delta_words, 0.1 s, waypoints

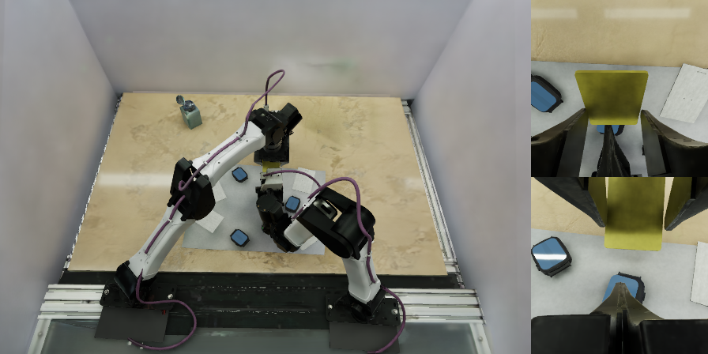R 24 926 510, -7 22 97, 100 0 7, 0. L 35 883 573, 3 92 38, 100 -2 -3, 53. Camera 966, 2 86 50, 100 -2 0

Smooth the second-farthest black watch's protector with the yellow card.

R right 4 near 3 tipaway 0 L right 2 up 5 tipaway 0 close 41
